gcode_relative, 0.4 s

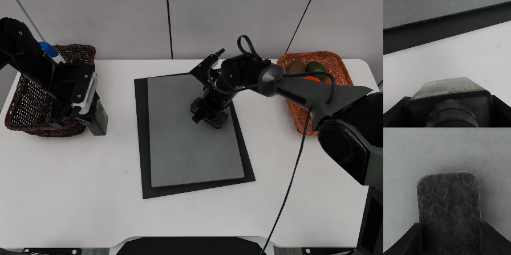R 401 -47 72, 20 22 -95, 75 -66 0, 48. L 340 240 168, 1 -30 -95, -100 8 -3, 63. Camera -3 2 688, 49 0 -87, 0 -100 0

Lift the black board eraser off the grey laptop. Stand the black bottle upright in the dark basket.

T1 G91 G1 X-1.3 Y-1.8 Z-0.2 A0.1 B-0.1 C-0.4 S5.8
T2 G91 G1 X0.1 Y0.1 Z2.3 A-0.1 B-0.2 C0.4 S22.4
